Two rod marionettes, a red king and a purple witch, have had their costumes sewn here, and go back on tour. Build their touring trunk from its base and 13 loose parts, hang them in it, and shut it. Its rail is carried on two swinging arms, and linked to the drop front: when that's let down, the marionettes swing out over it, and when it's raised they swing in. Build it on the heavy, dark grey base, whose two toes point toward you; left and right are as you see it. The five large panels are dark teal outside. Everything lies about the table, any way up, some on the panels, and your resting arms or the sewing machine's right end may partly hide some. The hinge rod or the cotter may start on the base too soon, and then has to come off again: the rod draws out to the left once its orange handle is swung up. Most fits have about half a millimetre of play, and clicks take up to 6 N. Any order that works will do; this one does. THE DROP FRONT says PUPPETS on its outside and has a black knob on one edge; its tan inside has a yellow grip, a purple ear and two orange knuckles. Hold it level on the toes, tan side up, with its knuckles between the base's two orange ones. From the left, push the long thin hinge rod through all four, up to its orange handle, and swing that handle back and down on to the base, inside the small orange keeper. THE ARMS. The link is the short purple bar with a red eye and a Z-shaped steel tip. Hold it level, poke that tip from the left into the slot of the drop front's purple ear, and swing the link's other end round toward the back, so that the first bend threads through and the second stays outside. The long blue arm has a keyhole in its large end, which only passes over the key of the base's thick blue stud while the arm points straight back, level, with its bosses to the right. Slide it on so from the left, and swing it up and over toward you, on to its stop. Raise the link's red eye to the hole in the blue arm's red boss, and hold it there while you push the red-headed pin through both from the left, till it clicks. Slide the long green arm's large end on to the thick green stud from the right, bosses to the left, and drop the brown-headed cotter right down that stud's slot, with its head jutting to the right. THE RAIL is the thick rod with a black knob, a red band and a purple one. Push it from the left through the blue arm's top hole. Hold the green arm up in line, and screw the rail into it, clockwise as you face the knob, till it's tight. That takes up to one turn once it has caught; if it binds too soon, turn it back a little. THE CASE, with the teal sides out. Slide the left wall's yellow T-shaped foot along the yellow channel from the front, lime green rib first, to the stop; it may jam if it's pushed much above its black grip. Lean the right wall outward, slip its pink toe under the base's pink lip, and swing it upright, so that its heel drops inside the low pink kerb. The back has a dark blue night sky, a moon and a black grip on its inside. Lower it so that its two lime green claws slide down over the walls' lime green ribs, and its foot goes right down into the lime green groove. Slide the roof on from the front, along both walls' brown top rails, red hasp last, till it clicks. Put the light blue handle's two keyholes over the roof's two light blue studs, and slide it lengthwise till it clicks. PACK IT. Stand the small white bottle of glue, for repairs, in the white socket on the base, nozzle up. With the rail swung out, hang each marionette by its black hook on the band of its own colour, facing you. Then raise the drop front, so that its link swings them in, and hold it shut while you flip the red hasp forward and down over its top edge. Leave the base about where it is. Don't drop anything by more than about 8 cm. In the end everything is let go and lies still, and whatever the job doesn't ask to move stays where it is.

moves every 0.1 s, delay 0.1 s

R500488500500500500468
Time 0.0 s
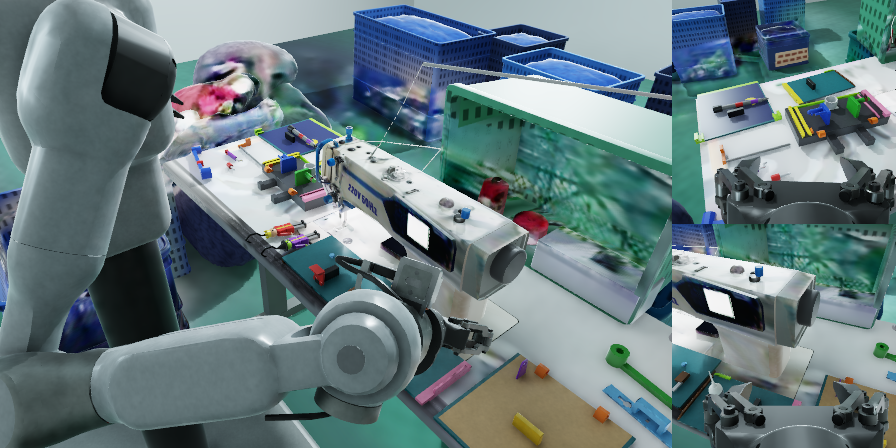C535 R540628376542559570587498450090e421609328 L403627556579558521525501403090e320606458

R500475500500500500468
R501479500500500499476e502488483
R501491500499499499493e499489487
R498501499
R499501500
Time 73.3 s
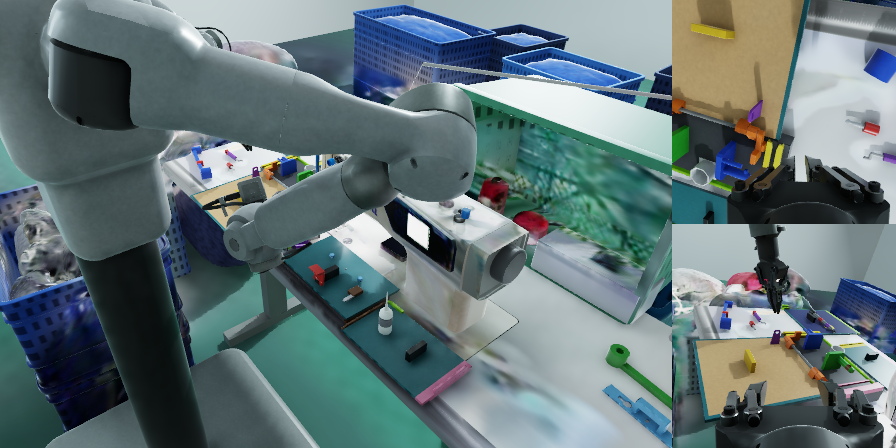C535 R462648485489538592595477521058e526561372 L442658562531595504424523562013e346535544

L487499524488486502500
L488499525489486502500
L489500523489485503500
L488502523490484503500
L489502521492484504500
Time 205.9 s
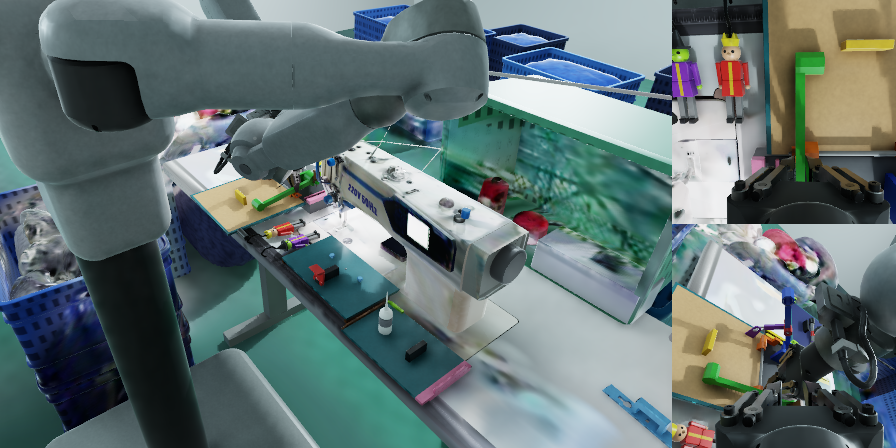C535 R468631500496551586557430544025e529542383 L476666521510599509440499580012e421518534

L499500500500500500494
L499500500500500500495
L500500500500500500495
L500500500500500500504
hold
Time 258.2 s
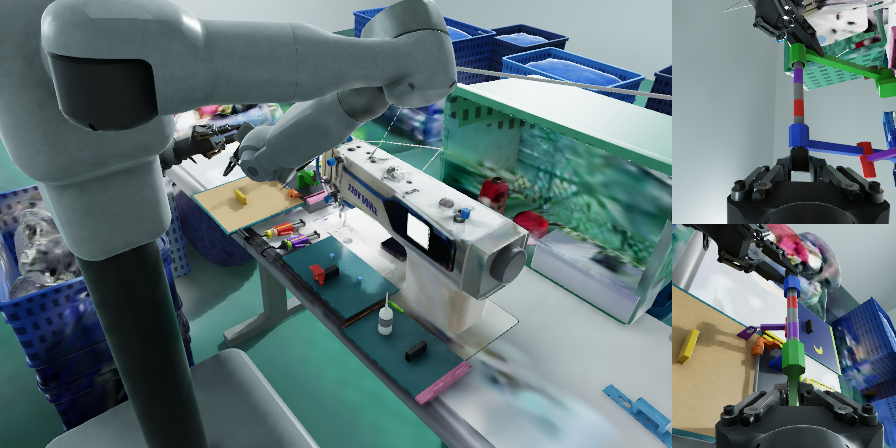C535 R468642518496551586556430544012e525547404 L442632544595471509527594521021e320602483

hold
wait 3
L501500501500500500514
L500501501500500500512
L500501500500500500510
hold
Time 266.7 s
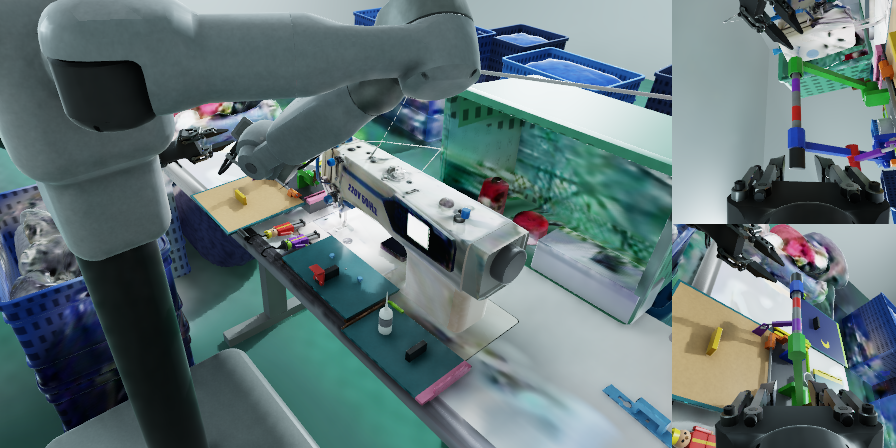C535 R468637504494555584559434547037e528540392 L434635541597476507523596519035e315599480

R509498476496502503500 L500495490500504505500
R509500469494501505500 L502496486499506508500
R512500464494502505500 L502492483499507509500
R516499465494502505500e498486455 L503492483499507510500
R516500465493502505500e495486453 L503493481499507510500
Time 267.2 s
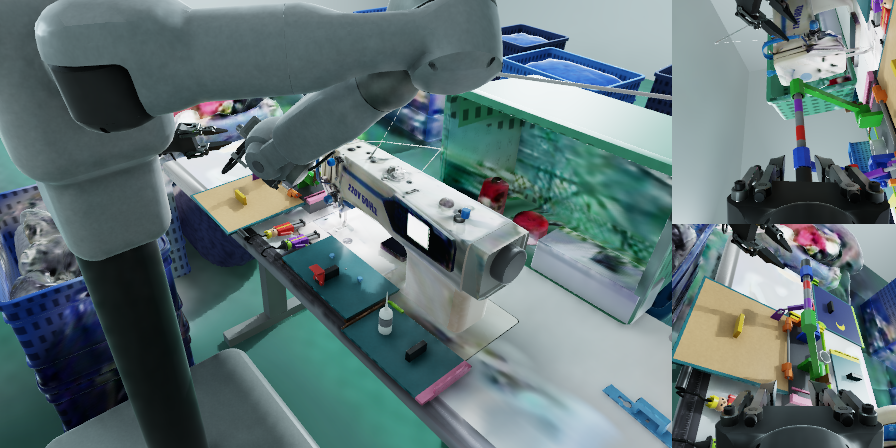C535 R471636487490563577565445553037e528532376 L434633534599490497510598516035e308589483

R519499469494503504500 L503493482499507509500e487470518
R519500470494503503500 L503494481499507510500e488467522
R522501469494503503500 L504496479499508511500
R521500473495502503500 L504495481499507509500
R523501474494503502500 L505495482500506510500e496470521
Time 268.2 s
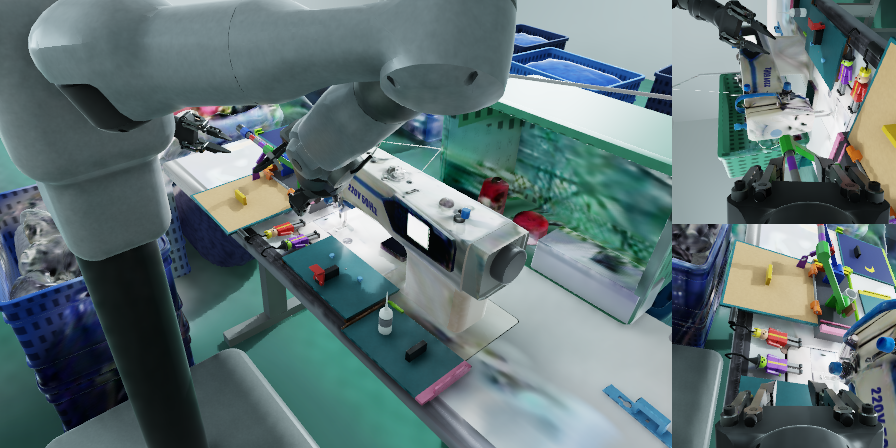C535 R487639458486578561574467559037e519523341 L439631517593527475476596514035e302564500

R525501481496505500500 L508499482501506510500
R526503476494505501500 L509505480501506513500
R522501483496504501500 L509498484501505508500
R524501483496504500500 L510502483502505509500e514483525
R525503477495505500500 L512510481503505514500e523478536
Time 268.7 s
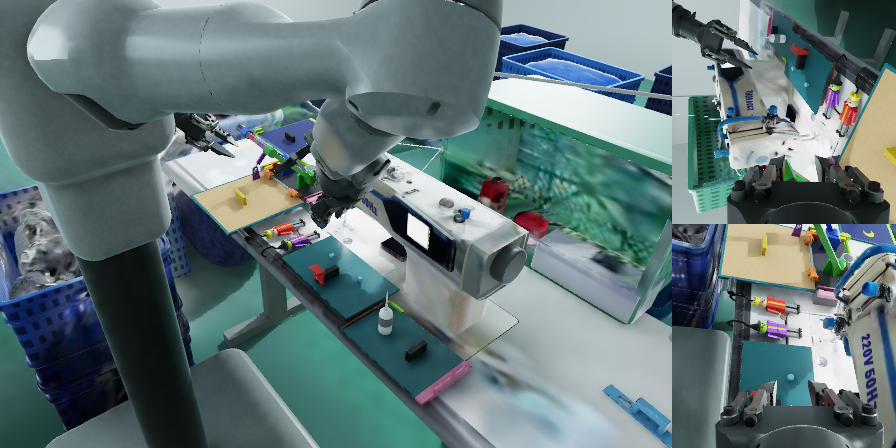C535 R497640448488583555578474557037e513524330 L444632510584544468460590518035e307554512

R530504475494507500500e485511476 L517511477506508515500
R529504476494508501500 L516515478508508514500
R527504477495508501500 L515516480509508512500
R526505477495508500500 L513518481508508512500
R524505478494509500500 L511519483508508512500
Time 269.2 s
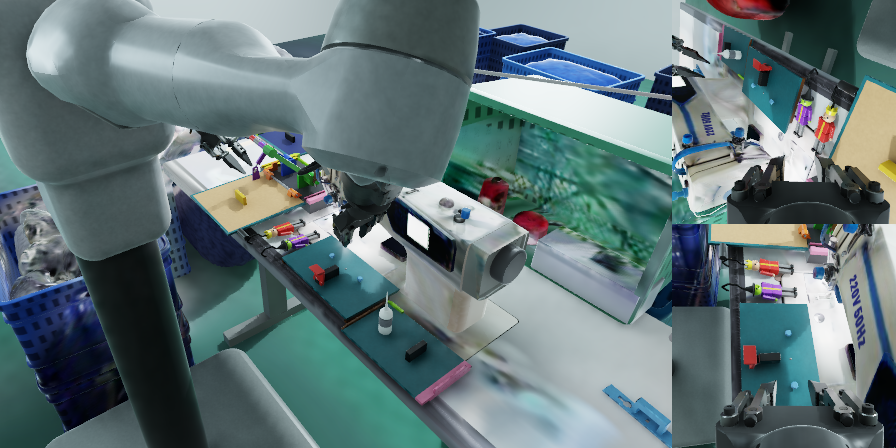C535 R508643436492588546584481551037e507527321 L452640502567566467443575534035e328540534

R522505479494509500500 L510520483509508511500
R519506480495509501500 L510518485509508510500
R518507480495510501500 L510517485508508510500
R516507481495510501500e497498498 L510516487508507510500
R513508482495510501500e500494501 L509516489508507510500
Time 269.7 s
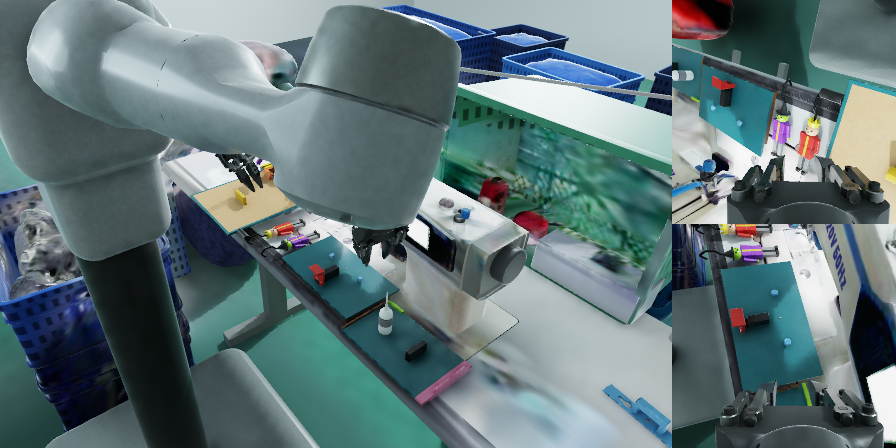C535 R517646425497593538591487539037e504531317 L457649495549582471436556552035e362528547

R514509482495510501500 L508514490508507510500
R512509483495511501500 L509513492508507509500
R510509485496512501500 L509512492508507509500
R506509486497511502500e504489506 L507512492508506509500
R505509487497511502500e506485508 L507510493507506509500
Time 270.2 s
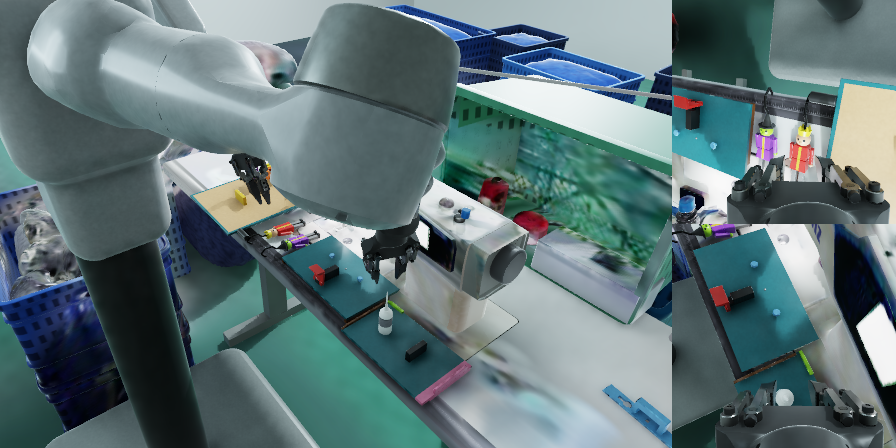C535 R522650418501595531597493521037e504530317 L461656491530593479434536566035e388526547

R507509486496510501500 L506509493506505509500
R504505492498506500500 L505506496504503506500
R502505494499506501500e505489508 L503505496504503505500
R502506494499508502500e507485511 L501506497505504506500
R503505492497506501500 L503505494504504506500
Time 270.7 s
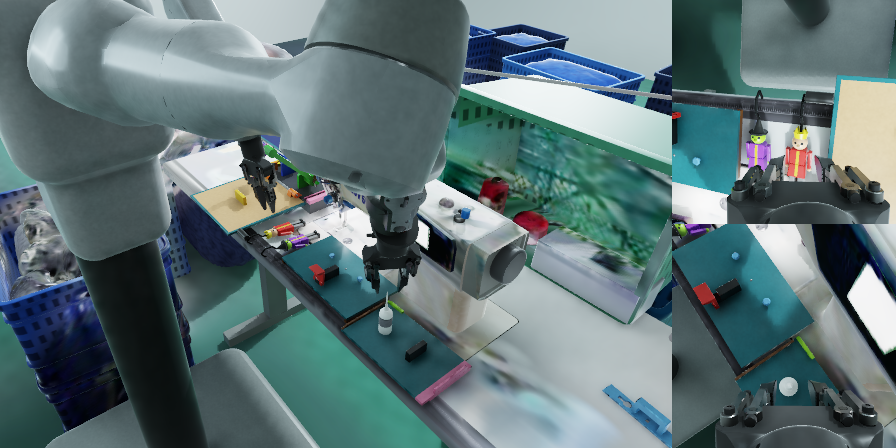C535 R523653414502596528600496506037e505526319 L463660490517598487436521574035e404525543

R503505493498506501500 L502504496504503506500
R502505495499507501500e504490507 L502504496504503506500
R502505496500507501500e505486510 L502504496504503506500
R501505493499507501500 L502504496505504508500
R501504494500510502500 L501504497506505510500
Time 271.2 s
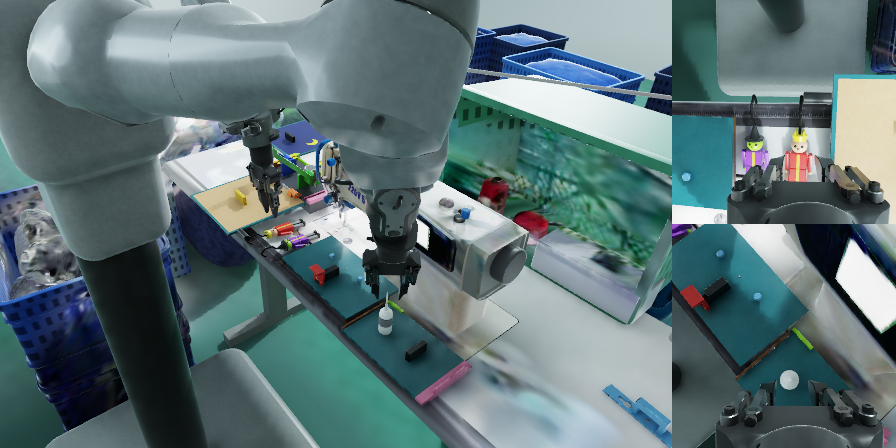C535 R523655412502597526600499495037e507522323 L464662488505600495439507579035e416525539

R501502497501507502500e501495502 L503502497504503506500
R501501499e503491506 L502501498
R505501496 L499501498
R504501498 L499501497
R503501499 L499501498
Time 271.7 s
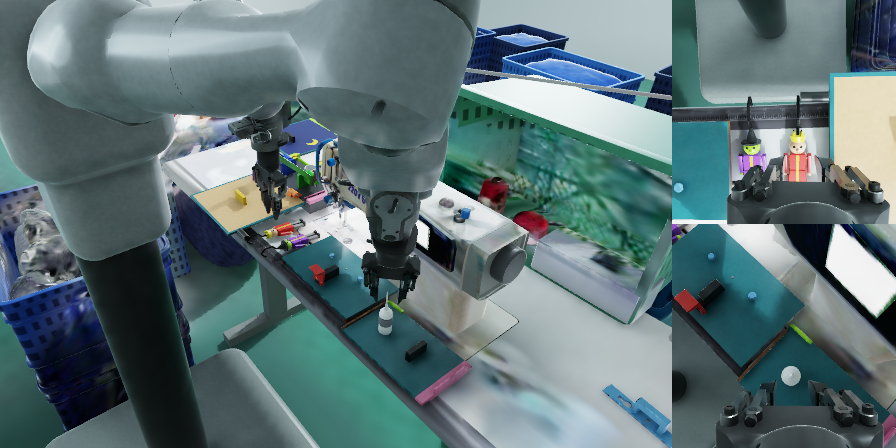C535 R522655411502596526599502488037e507521323 L465663488498600499441500581035e423525535

hold
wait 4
R499509502 L500510500
R498516503499500499500 L500518500499501500500
R496519502e518493527 L500520500
R495512500e515486527 L499512502
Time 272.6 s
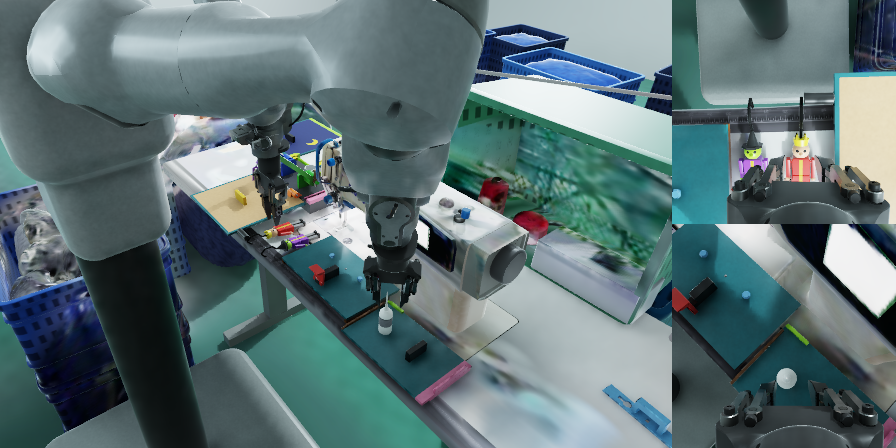C535 R523659412504596526599500487037e510522326 L465667487498600498441500581035e424528534

R499510497 L499510501
R500511499 L499510500
R500511501 L499511500
R499509501e509495518 L500508501e498512503
R499507501e508493518 L500507501e496511504
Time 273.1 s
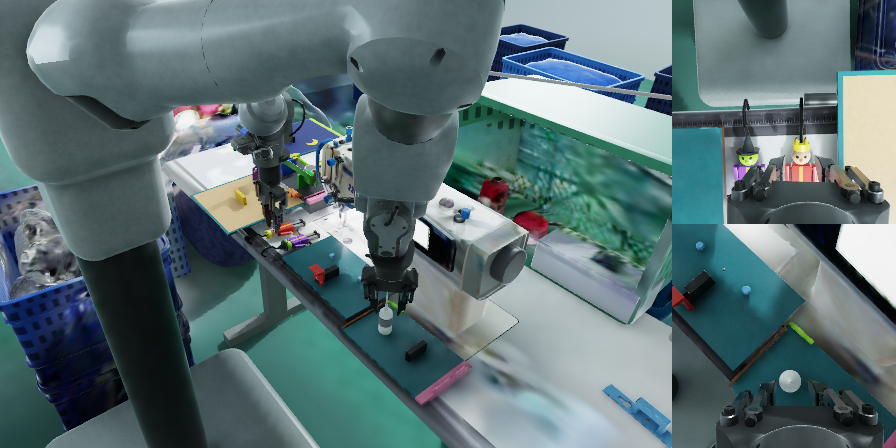C535 R523664413503597526599500487037e515519334 L465672487498600498442500581035e425532534

R500506499 L499506500
R499506500 L499505501
R500505501 L500505501
R500505501 L500505501
R500503501e503498507 L500504501
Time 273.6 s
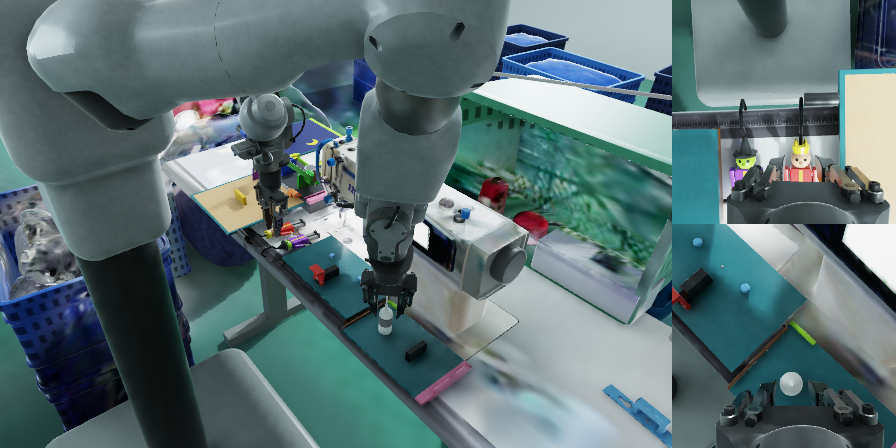C535 R523667413503597525599500487037e517518340 L465675487498600498442500581035e425535535

Re502497506
hold
hold
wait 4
R500500500500500500494 L500500500500501500494
R500500500500500500494 L500500500500501500494
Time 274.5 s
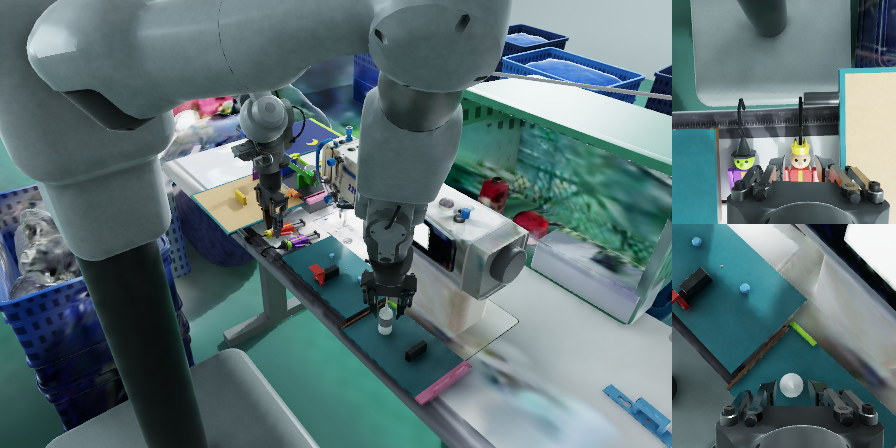C535 R523667413503597525599500487037e518518341 L465675487498600498442500581035e425536535

R500500500500500500488 L500500500500500500488
R500500500500500500488 L500499500500500500488
R500500500500500500488 L500499500500500500488
R500500500500500500488 L500500500500500500488
R500500500500500500488 L500500500500500500489
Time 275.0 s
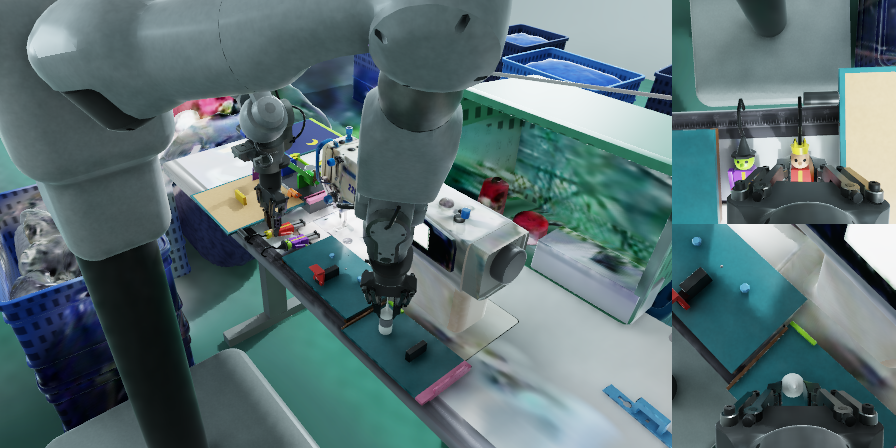C535 R523668413503597525599500487023e518518341 L465676487498600498442500581022e425536535

R500500500500500500488 L500499500500500500494
R500500500500500500489 L500500500500500500494
R500500500500500500494 L500500500500500500494
R500500500500500500494 L500500500500500500504
R500500500500500500494
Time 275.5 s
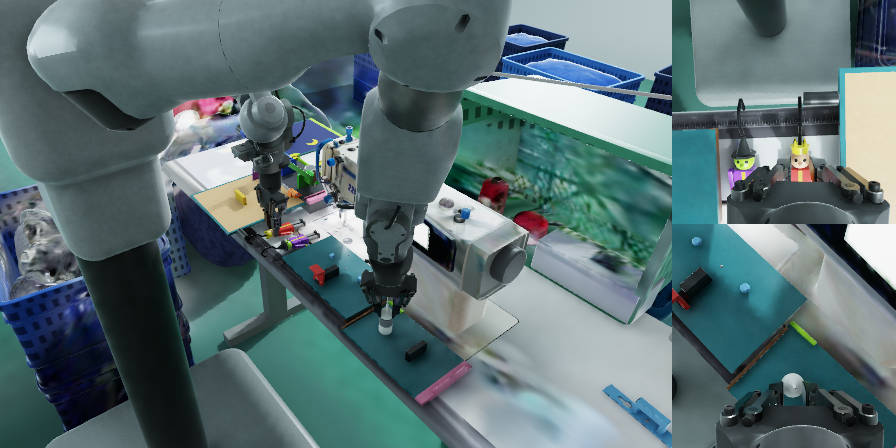C535 R523668413503597525599500487021e518518341 L465676487498600498442500581021e425536535

R500500500500500500504
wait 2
R500496500 L501496498
R500491500 L502493497
R499489501 L503485497
R498489501 L503479497
R498489501 L503476497
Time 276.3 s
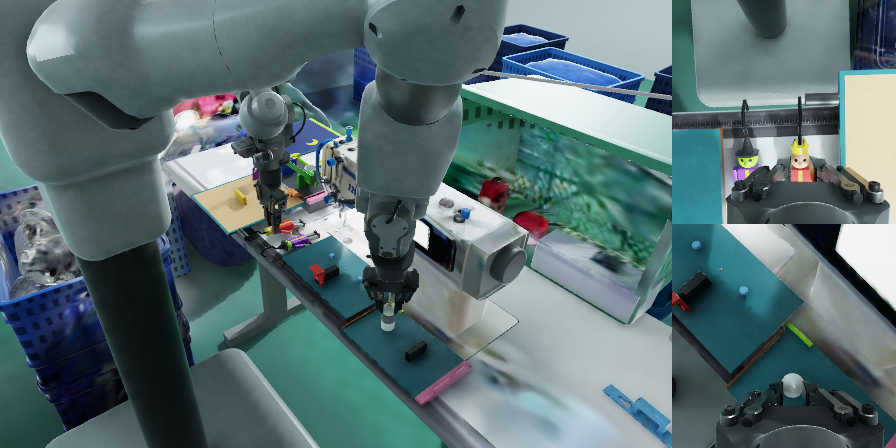C535 R524665413504597525599499487021e517516340 L465672487498600499442500581021e424534535

R498488501 L502477498
R496488504 L502478500499495494500
R494489506 L502479502499489488500
R489489512501499500500e500491506 L498481502498486487500e463498519
R487488517e502491511 L496482500497487487500e464501517
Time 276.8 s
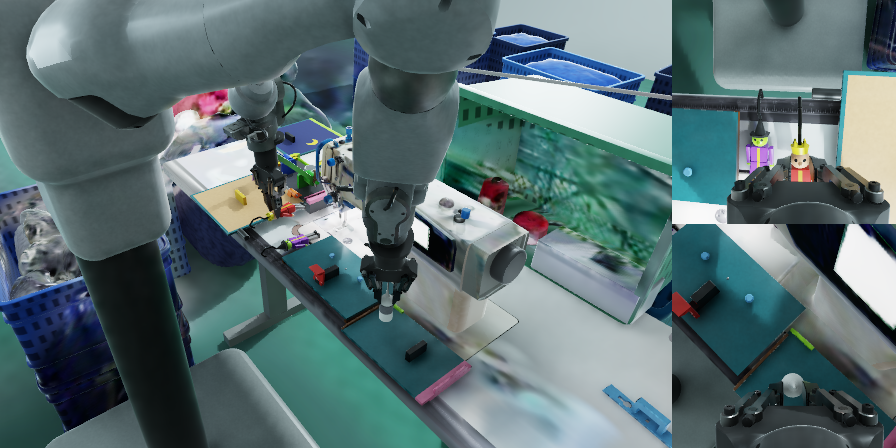C535 R523660414503597525599500487021e515514338 L467662487506600498436505576021e418528538

R485489519501499499500 L497483501497486487500
R485490519 L495484503497486488500
R483493518e505492518 L492487505497486488500
R484493519501498500500e506490522 L491488507497486488500
R485494519 L488490509496485489500
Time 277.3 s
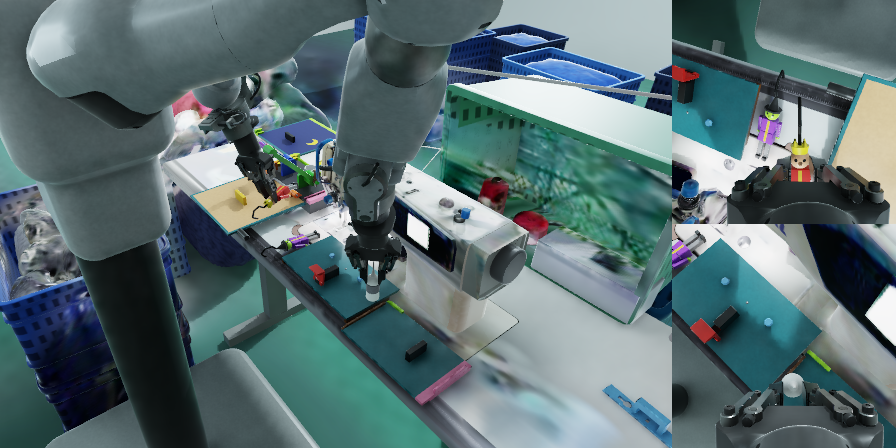C535 R516655423505596527599499486021e517510344 L466653491532595500421527555021e397529546

R485495518 L486492511495484490500
R486496519 L484494514495484491500
R485497518 L483494516496484491500e443519504
R485497517 L483495520496484490500e438521500
R485498517e505497522 L483496520495484490500
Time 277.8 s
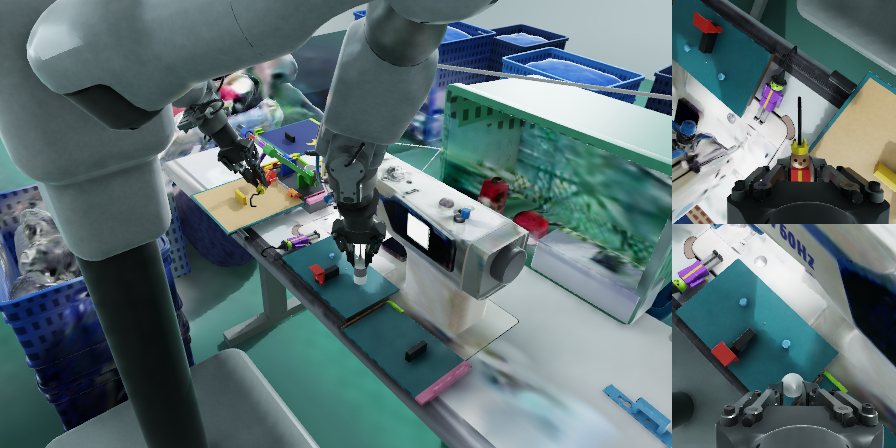C535 R511653432505596527599498487021e520509353 L459649499549587505416545530021e373535549

R486499518501499500500e505497522 L483496523495484490500
R487499517 L482497523495484490500
R486500515 L484498524495484490500
R487500515 L485498523495485489500e449511481
R486501515500500501500 L486498523494485489500e454509480
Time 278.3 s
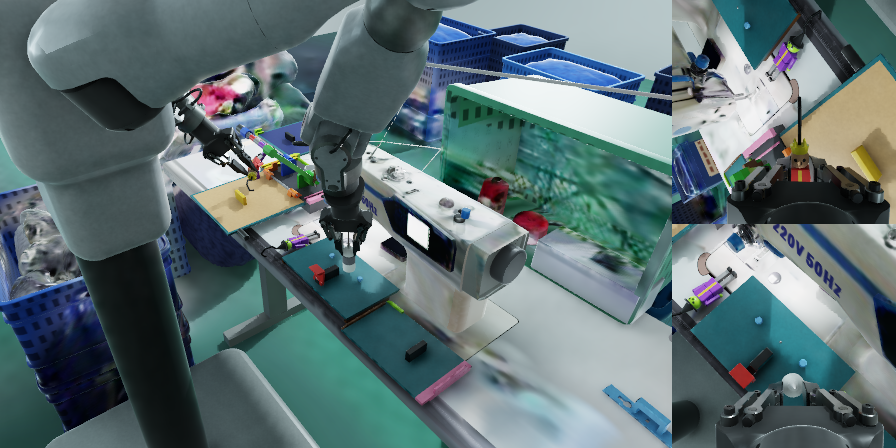C535 R506652439505596528599498487022e522509362 L453646510562578512421561505021e348541544

R487501515 L487498522494485489500
R488501514 L490498520494486488500
R490501514 L490499519494486488500
R490502514 L490500518494487488500
R490502513501500501500 L492499516494488488500
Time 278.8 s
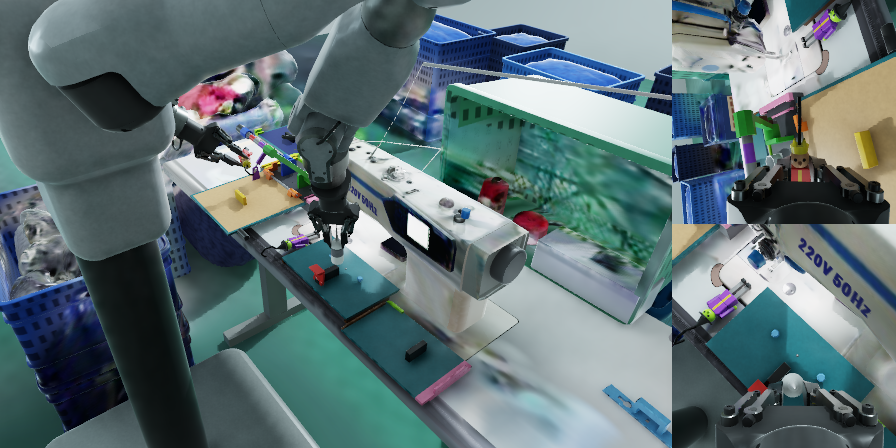C535 R500653446505596528599499486022e524510371 L447644521574563523441578477021e331543536

R490503512 L492500514493488488500
R492503512 L493501512492488487500
R492503512 L493502510492489487500
R491503511 L495502508493490487500
R491503510 L496502506492490487500
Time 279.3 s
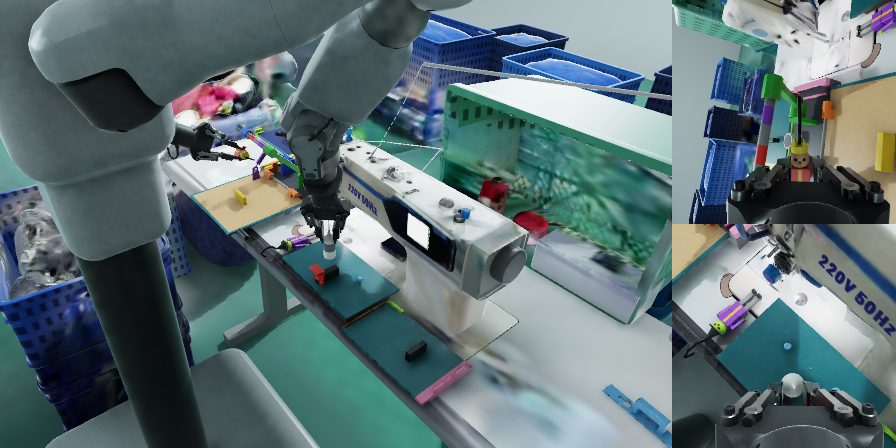C535 R496654451504596528599500486022e524512378 L445642528582547532469585457021e331545536

R492503510 L496503504492491487500
R493503510 L497503504492491487500
R493504509 L498503503491491487500
R493504509 L500502502491492486500
R493504508 L500502502491492486500
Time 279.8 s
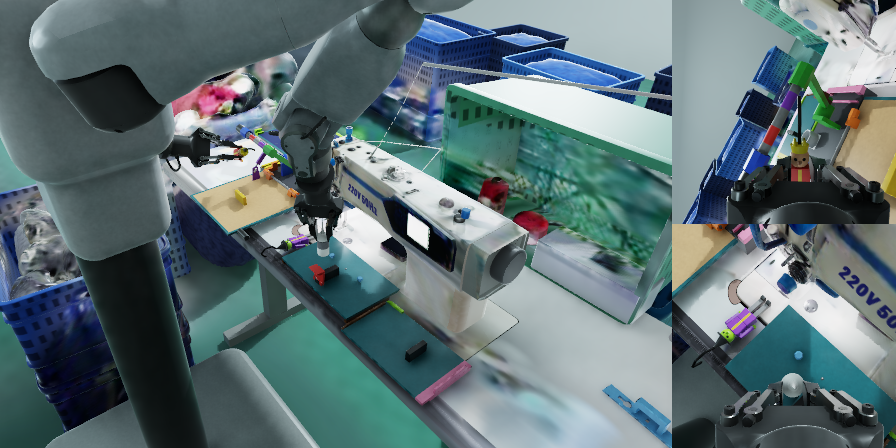C535 R493656456504596528599500486022e525514384 L443642530586531541499581441021e339551540

R494503508500501500500 L500502501491492486500
R494503507 L500502500491493486500
R494503507 L501503499490494486500
R494503506 L501503500490494486500e505523496
R495503506 L502502499489494486500e501524493
